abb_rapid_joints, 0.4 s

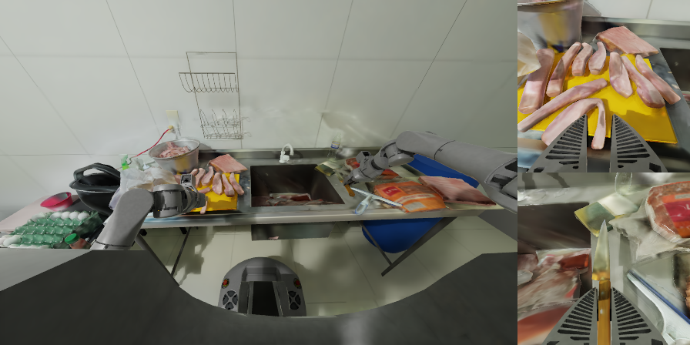R joints -26 -64 -60 -69 82 -55 -6, 422 -488 82, 51 -2 -86, -3 -100 0, 21. L joints 94 25 -7 -131 -75 67 59, 283 307 88, 70 12 -71, 17 -98 0, 40. Base. Camera -228 26 608, 82 0 -57, 0 -100 1
T_ROB_R: MoveAbsJ [-26.3,-63.8,-59.8,-68.6,81.9,-55.3,-5.9], vmax, fine, tool0;
T_ROB_R: g_MoveTo 20.8;
T_ROB_L: MoveAbsJ [93.8,25.3,-6.8,-131.1,-74.6,66.5,58.8], vmax, fine, tool0;
T_ROB_L: g_MoveTo 39.6;
Set_base [0.0,0.0,0.0];

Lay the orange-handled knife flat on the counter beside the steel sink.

T_ROB_R: MoveAbsJ [-26.4,-62.9,-61.1,-65.3,79.0,-54.0,-2.2], vmax, fine, tool0;
T_ROB_R: g_MoveTo 0.0;
T_ROB_L: g_MoveTo 40.5;
